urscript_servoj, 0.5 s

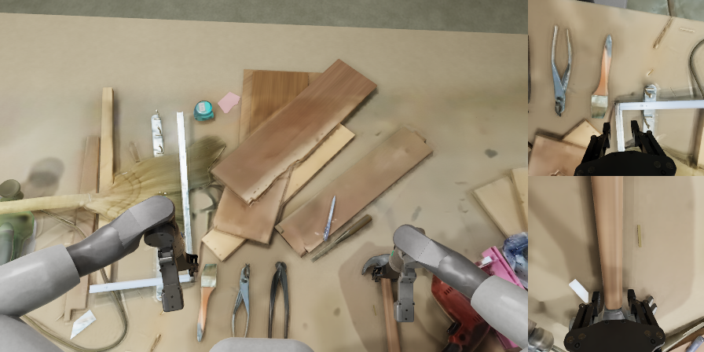R joints 99 58 -126 -97 -34 -46 45, 375 -302 21, -2 0 -100, -7 100 0, 41. L joints -128 53 135 -113 -14 -30 -72, 320 226 144, -14 -3 -99, -22 98 0, 31. Camera 67 12 1170, 46 3 -89, 7 -100 0
servoj([1.7280, 1.0158, -2.1927, -1.6982, -0.5923, -0.8115, 0.7801]) # right
rq_move(109) # right
servoj([-2.2297, 0.9220, 2.3514, -1.9677, -0.2435, -0.5243, -1.2619]) # left
rq_move(145) # left

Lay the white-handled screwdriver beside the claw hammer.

servoj([1.7869, 1.0165, -2.1888, -1.7133, -0.5051, -0.8367, 0.8495]) # right
rq_move(116) # right
rq_move(144) # left
